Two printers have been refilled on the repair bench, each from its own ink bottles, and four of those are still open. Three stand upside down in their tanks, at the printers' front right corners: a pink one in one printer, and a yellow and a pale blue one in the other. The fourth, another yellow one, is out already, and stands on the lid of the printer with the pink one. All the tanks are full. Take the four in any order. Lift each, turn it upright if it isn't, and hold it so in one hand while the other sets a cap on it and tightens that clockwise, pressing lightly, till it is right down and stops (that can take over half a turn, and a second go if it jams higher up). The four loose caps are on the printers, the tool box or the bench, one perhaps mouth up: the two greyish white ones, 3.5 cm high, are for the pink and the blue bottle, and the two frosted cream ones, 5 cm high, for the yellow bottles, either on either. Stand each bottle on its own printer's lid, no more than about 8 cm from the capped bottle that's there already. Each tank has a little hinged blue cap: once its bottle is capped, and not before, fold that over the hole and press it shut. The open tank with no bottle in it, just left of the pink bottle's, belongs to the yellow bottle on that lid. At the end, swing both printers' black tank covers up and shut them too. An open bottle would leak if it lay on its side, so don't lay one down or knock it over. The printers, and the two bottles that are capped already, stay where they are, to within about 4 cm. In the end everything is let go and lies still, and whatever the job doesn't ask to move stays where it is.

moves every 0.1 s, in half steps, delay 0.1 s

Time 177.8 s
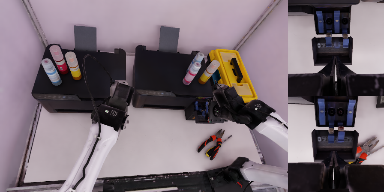C559 R597665320500586550600498503000 L496658312498584554600499505000

R489510517524502505500 L480532503516498503500
R495512518522502505500 L482532503514498503500
R497512512514502505500 L486530505512496503500
R500510504510500502500 L488532507512496503500
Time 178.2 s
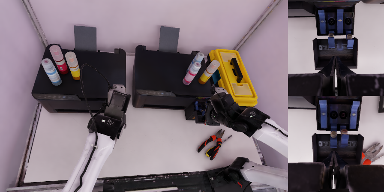C559 R596669321500581558600498502000 L494662311499581559600498504000

R500504498 L488530501508496504500
R500502494 L488528497504496504500
R500500492 L488518497
R502500492 L490514496
